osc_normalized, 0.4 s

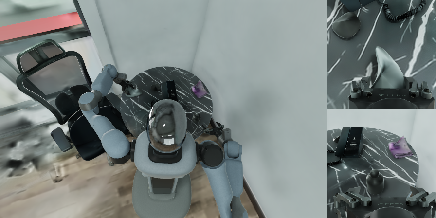R 298 -321 153, 78 25 -58, 29 -96 -1, 103. L 612 286 61, 4 -39 -92, -96 24 -14, 68. Camera -193 11 1282, 47 0 -88, 3 -100 1

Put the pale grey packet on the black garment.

[0.000, 0.000, 0.000, 0.000, 0.000, 0.000, -1.00, -0.105, -0.015, 0.467, 0.007, -0.003, 0.006, 0.50]
